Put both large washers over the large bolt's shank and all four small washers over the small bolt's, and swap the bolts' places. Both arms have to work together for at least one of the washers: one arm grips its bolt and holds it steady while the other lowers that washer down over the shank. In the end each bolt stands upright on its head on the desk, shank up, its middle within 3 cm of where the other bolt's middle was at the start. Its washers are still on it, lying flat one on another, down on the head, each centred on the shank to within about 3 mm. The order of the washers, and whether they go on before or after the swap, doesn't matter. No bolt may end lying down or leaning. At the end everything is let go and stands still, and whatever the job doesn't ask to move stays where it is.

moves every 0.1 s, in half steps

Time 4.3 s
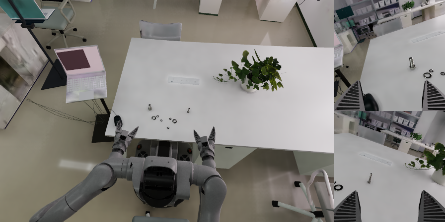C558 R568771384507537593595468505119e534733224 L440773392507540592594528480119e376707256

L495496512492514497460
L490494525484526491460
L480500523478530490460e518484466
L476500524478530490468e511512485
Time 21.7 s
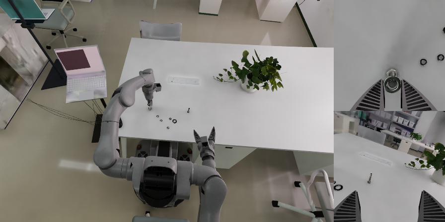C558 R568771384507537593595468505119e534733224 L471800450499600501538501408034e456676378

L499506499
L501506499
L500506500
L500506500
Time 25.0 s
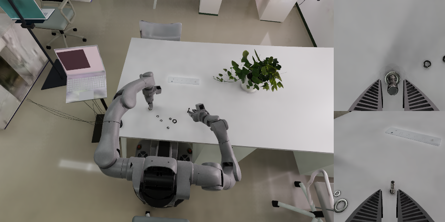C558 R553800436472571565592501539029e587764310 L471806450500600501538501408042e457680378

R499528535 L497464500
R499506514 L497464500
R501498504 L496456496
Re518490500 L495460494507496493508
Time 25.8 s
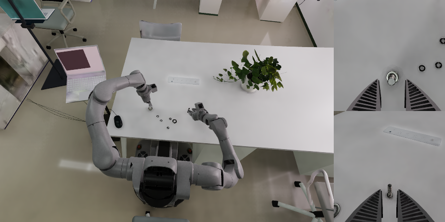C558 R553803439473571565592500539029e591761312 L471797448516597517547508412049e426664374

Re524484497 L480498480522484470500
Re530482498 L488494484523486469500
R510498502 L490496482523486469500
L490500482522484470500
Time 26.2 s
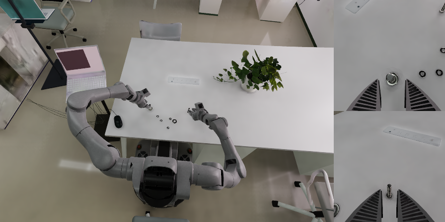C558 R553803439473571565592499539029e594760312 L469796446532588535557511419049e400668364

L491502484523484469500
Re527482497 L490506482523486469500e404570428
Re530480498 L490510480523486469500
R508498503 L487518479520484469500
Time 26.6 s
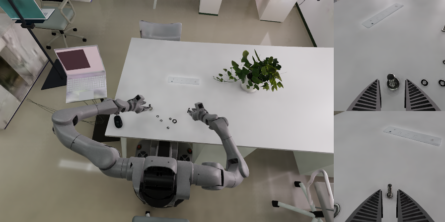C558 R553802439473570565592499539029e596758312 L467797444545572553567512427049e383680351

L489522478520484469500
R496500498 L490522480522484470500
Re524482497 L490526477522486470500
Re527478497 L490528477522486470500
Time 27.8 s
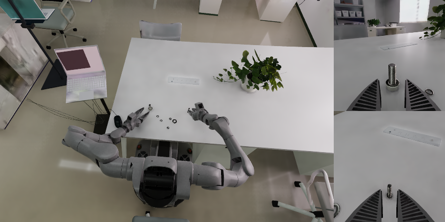C558 R553802439473570566592499539029e602753311 L465807441553528580583501445049e386714353

L505508506500500497500
L505508506
Re514486498 L508510503
Re514486498 L507506502
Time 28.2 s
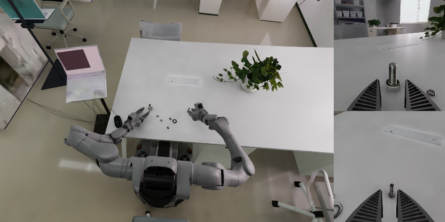C558 R553803439472571565592500539029e603752312 L466809442553527581584500445049e388716355

R505498503 L503502500
hold
hold
hold
R495510507 L509504513
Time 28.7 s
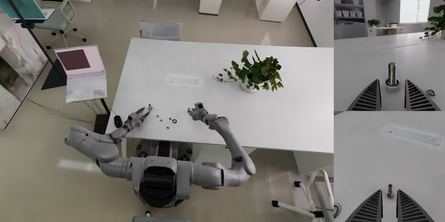C558 R553803439472571565592500539029e603752312 L466809443553527581584500445049e388716355

R495518515 L517508525
R496516517 L520508522
R496510517 L519510515
R496508514 L515510514
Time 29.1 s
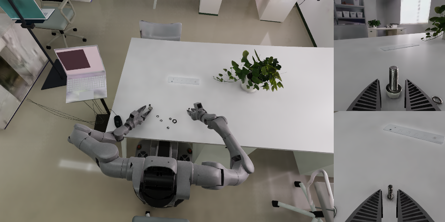C558 R552806442473571565592500539029e602752313 L469809447553526581584500445049e391717358

R496508511 L513510512
R497504508 L509508508
R498504507 L507508505
R498504510 L505508506
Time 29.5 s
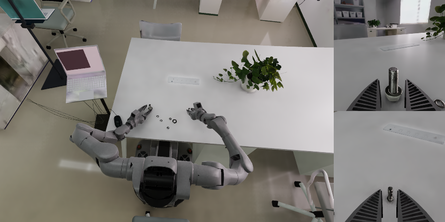C558 R551808443473571565592500539029e601753314 L470810449553526581584500445049e393718359

R497506508 L507508507
R497506508 L508508506
R497506508 L508508506
R498504507 L505506503
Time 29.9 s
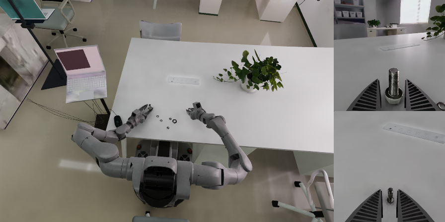C558 R551809444473571565592500539029e600753315 L472811451553526581584500445049e394719360

R501500504500500500471 L503506500500500500460
R501498501500500500471 L501506499500500500460
R500500500501500499488 L501504499500500500469
R500500500501500499492 L501502499500500500484
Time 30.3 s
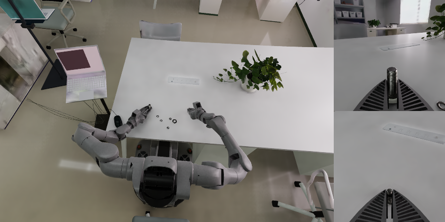C558 R551809445473571565592500539008e600753315 L472811451553526581584500445018e395720360

R500500500500500500492 L501502499500500500484
R500502500500500500492 L501502499499500501484
hold
hold
hold
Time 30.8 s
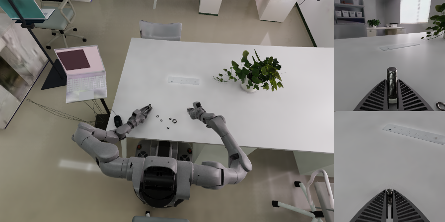C558 R551809445473570565592500539008e600753316 L472811451553526581584500445018e394719360

hold
R496488498 L493486498
R493476498 L489472496
R463476501500494500492 L465468494
R437480508501490501492 L448472490
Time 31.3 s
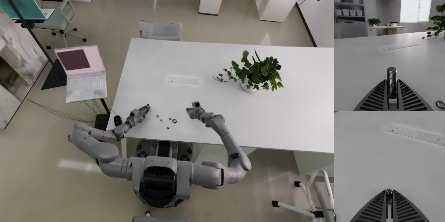C558 R547807444471571564591500541008e599754317 L467809449553528580584500445018e391715357

R427488508501488501492 L441480488
R431488510503488500492 L444476488
R429488510501488499492 L443478487
R426490510500488500492 L443478487e467490460
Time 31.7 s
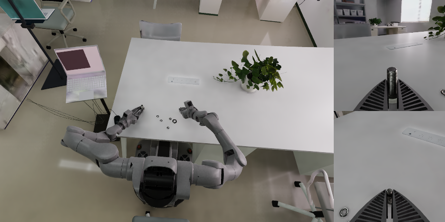C558 R532807445466571562587500549008e594755323 L456806446553528580584500445018e384712351

R427490511501488501492 L440478486e468490458
R427490511501488501492 L437486481
R426490510503488500492 L437488481
R426490510501488499492 L461484495
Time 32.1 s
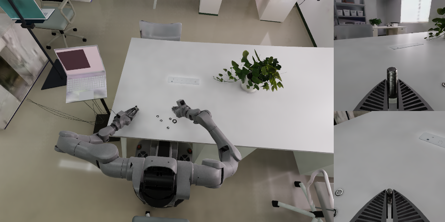C558 R519806446461570559584500555008e589756328 L446805442553528580583500444018e379710345

R424492508500488500492 L483488505
R426490510501488501492 L498490504
R426490510501488501492e477490537 L500492503
R426490510500488500492e474488539 L501492504
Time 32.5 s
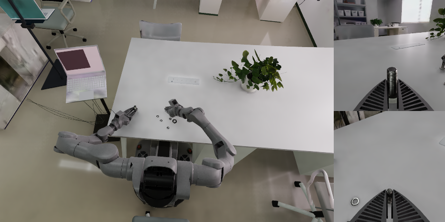C558 R502807446456571555578500563008e582756335 L444804442553528580584500445018e379710344

R427484514503490500492 L501492504e508498515
R424486511501488501492 L500494503e509498516
R422490508501488501492 L502486511
R426486513503488500492 L500494506
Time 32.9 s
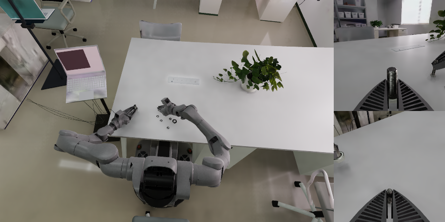C558 R490807446452571552573500568008e577754340 L444802443553527581584500445018e379709346

R429488510501488501492 L499506496
R440488511501490501492 L500504497
R451490511503494500492
R460490509501494499492 Le509498516
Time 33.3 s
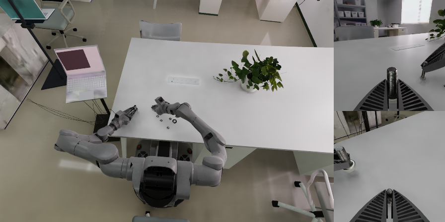C558 R476807447448571548568500573008e570752345 L444804442553528580584500445018e380709346

R468492507 Le510498518
R477492507500496500492 L504490507
R486500505 L500496503
R493504507 L498506494
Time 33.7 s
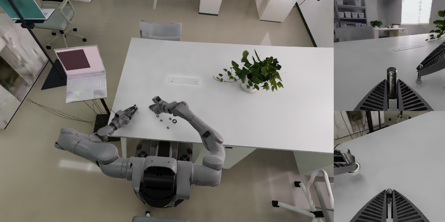C558 R472807448447571547566500575008e567751347 L444803443553527581584500445018e381708348

R494506505 L498506494
R493506504 L499502499e510500515
R494506502 Le512500516
R496504501 L504490507
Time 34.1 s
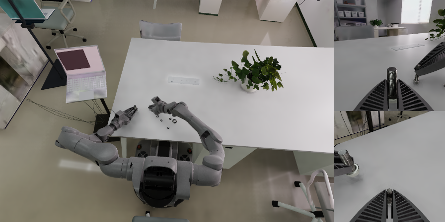C558 R471808448447571547566500575008e566752347 L444803443553527580583500445018e382708349

R499504501
R499506501e507496502 L497506497
R500506500 L497504497
R504500502
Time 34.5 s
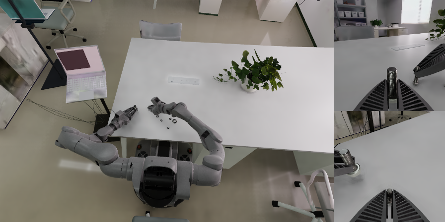C558 R470809448447570547566500575008e566751348 L444803443553527580584500445018e382708350

R505500503
R504500502
R504500502
hold
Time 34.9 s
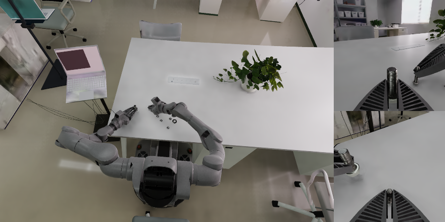C558 R470809448447570547566500575008e566751348 L444803443553527580584500445018e382708350

hold
hold
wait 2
R500500500500498500522
R500500500500498500522
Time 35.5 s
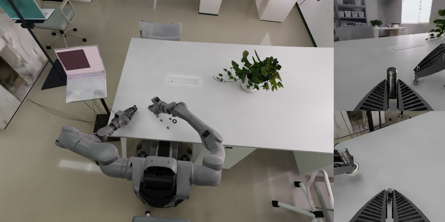C558 R471809448447571546566500575018e567751348 L444803443553527580584500445018e382708350

R500500500500500500519
hold
hold
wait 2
R513476488
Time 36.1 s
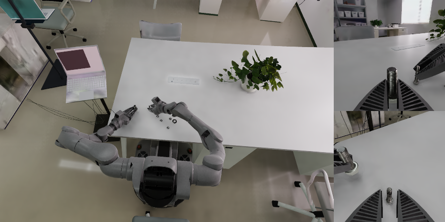C558 R471809448447571547566500575029e567751348 L444803443553527580584500445018e382708350

R528454475
R556470469492504491513
R570498465481508482513
R548504476485506486508
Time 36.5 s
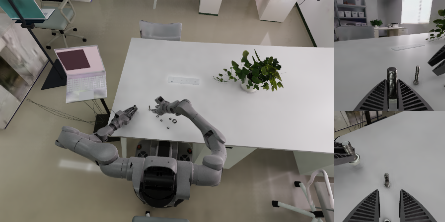C558 R481804442453577543568501573041e569749349 L444803443553527580584500445018e382708350

R541498480485504486500
R557506474478508482500e492466534
R551502482484508485500e506458534
R559502491487508482500
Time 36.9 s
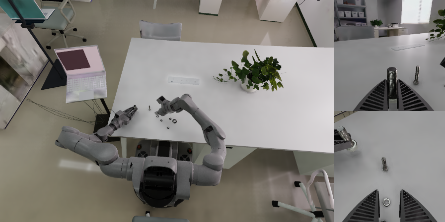C558 R489805436462586534571504570041e569743354 L444803443553527580584500445018e382708350

R570506483481508479500
R561500491486508481500e519438539
R567496497486510481500
R571498490481510479500
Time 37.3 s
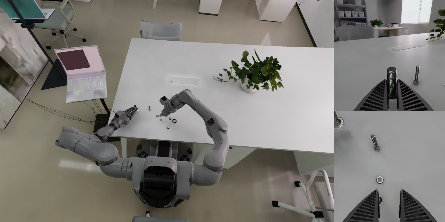C558 R500808430476594522575504566041e571733361 L444803443553527580584500445018e382708350

R561498494487508482500
R557494495487508482500
R562504480480508480500e500434530
R556494493485508484500
